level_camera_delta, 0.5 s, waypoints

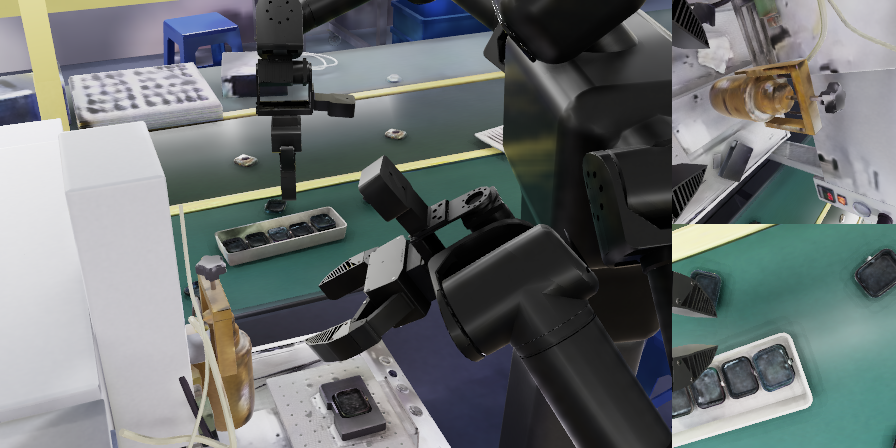R -90 701 1291, 0 100 -2, 8 -2 -100, 25. L -31 534 677, -81 58 12, 14 -1 99, 94. Camera 765, 0 51 86, 100 0 0

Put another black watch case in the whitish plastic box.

R465516531502523500501
